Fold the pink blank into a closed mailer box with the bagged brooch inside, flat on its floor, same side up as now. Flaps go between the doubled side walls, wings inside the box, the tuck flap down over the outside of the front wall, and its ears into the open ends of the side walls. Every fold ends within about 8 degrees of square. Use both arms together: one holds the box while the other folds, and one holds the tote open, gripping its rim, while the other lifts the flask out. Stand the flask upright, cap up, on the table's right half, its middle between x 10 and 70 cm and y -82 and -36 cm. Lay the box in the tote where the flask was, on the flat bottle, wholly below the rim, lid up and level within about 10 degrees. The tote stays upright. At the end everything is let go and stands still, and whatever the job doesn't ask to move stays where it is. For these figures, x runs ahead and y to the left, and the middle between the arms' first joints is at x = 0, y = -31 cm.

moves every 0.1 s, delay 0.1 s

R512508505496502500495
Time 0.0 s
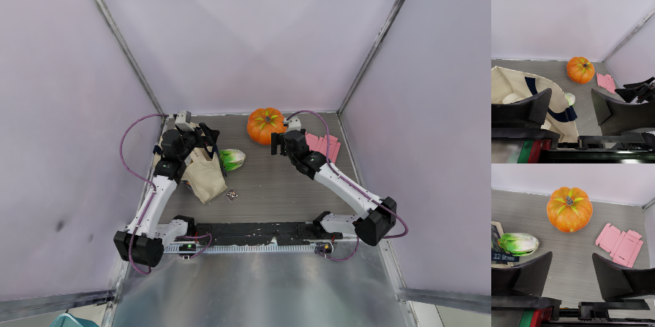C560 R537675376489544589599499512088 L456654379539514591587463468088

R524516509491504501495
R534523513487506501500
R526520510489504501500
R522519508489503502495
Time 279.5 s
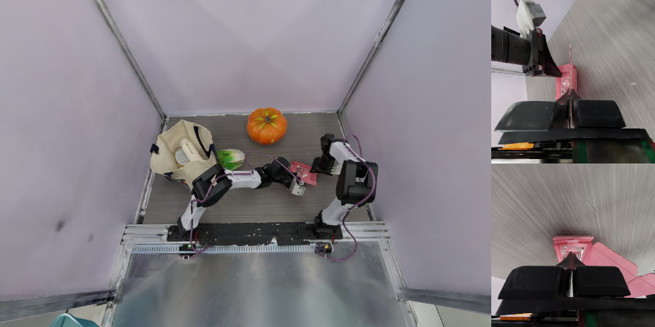C560 R580726364504600496459498409000 L561717349589545502469564429001

R500498501 L498501503
R501498501 L498500503
L498501503
L498501503
L498501503
L498501503
L498501503
L498501503
L498501503
R508502496 L498501503
R515505492 L498501503
R514506492 L498501503
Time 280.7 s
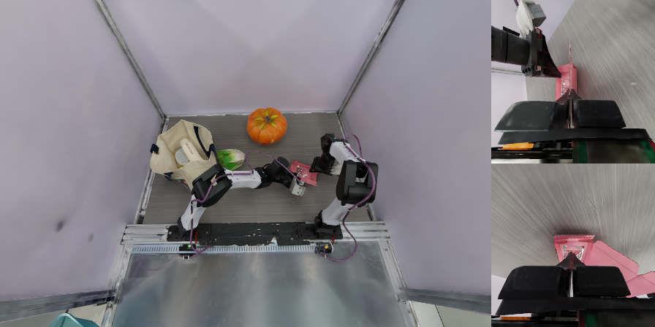C560 R581725364503600497458499409000 L561717349589545502469564429001

R514510490 L498501503
R511514488498498500500 L498500503
R510515487498498500500 L498501503
R510514488 L498501503
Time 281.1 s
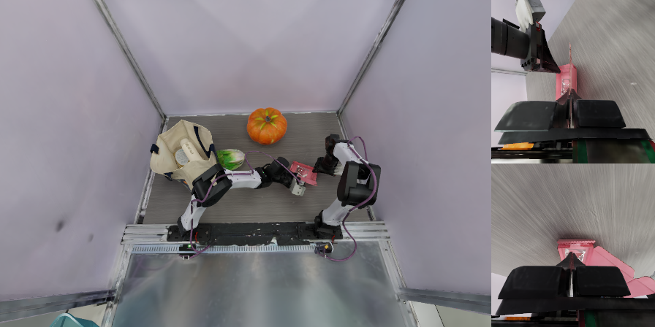C560 R584725363503600498458500409000 L561717349589545502469564429001

R509513490 L498501503
R508513491 L498501503
R507514491 L498501503
R506515491 L498500503
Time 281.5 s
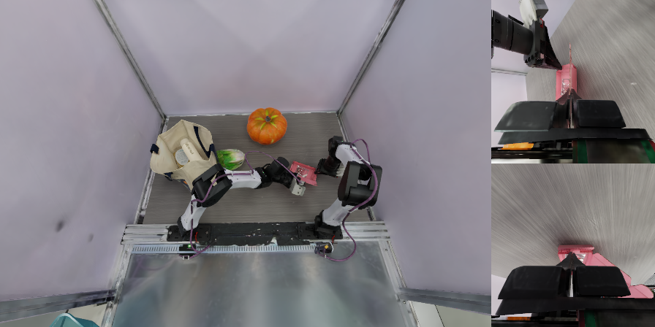C560 R587727362503600499458500409000 L561717349589545502469564429001

R505515491 L498501503
R504515490498498500500 L498501503
R503515490497498500500 L498501503
R502515491497498500500 L498501503
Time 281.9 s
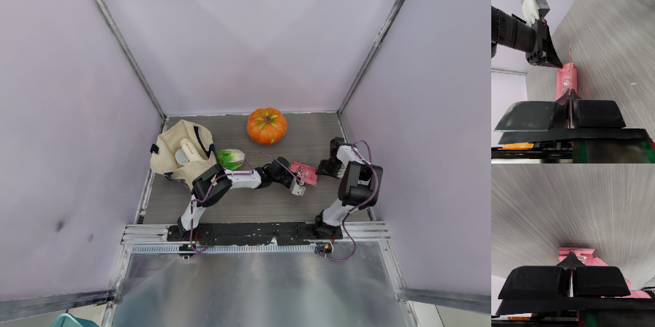C560 R589728362503600499458501409000 L561717349589545502469564429001

R501514491497499500500 L498501503
R501513491497499500500 L498501503
R501513490497499500500 L498500503
R501513491497499500500 L498501503
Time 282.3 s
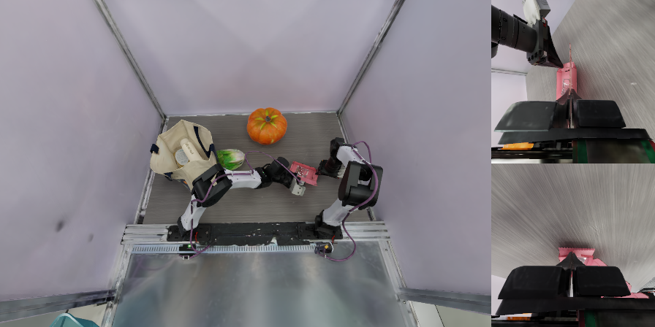C560 R589728362504600500459501409000 L561717349589545502469564429001

R501513491497500500500 L498501503
R501512491496500500500 L498501503
R501512491496500500500 L498501503
R501512491496500500500 L498501503
R501512491496500500500 L498500503
R500512491496500500500 L498501503
R500508492496500500500 L498500503
R500505493496500500500 L498501503
R500502493496500500500 L498501503
R500499494496500500500 L498501503
R500490494496500500500 L498501503
R500481494496500500500 L498501503
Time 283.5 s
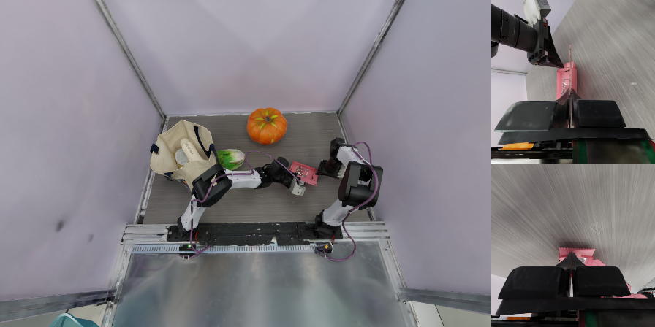C560 R589729362503600500459502409000 L561717349589545502469564429001

R500479495497494500514 L498501503
R500479499501488499506 L498501503
R500484501503481499507 L498501503
R500487501504477499500 L498501503
